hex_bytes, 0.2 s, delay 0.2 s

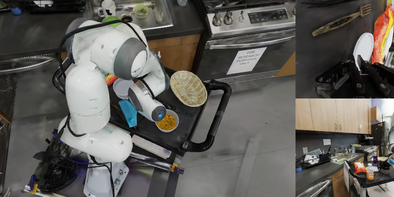R -80 1058 633, -38 68 63, -35 -74 58, 15. Camera 1078, 0 86 51, 100 0 0

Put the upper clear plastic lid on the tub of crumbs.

7FF8EA71C7A0805806FFF
